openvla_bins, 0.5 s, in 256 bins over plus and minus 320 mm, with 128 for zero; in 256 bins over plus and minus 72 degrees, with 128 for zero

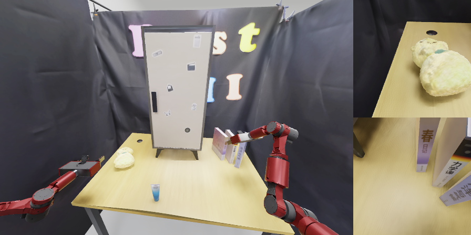R 395 163 808, -16 41 90, 97 -10 22, 92. L -504 251 738, 0 -16 99, 100 1 0, 92. Base. Camera 755, 1 -91 -41

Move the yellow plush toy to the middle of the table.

128 128 128 128 128 128 254 128 128 128 128 128 128 254 138 128 128
